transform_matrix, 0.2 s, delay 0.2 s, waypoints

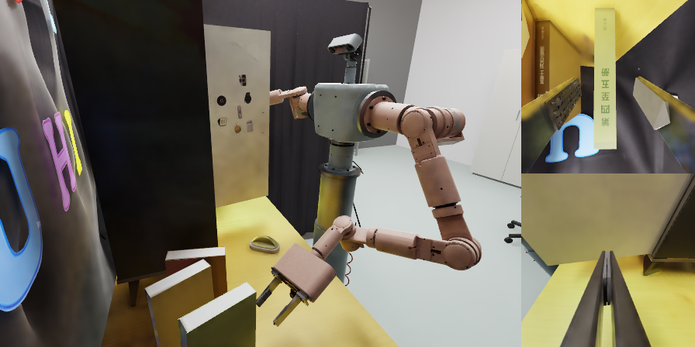R 431 -366 246, 0 94 -34, 100 0 0, 0. L 523 453 165, 85 28 -45, -31 95 1, 66. Camera 718 923 724, -32 -88 -34, -94 34 0
right matrix: 0.000 1.000 0.002 0.431 0.340 -0.002 0.940 -0.366 0.940 0.001 -0.340 0.246; gripper: 0.000
left matrix: -0.427 -0.307 0.851 0.523 -0.130 0.952 0.278 0.453 -0.895 0.008 -0.446 0.165; gripper: 0.066

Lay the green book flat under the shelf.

right matrix: -0.002 1.000 0.003 0.431 0.339 -0.002 0.941 -0.366 0.941 0.003 -0.339 0.245
left matrix: -0.478 -0.313 0.821 0.581 -0.162 0.950 0.267 0.465 -0.863 -0.005 -0.504 0.174
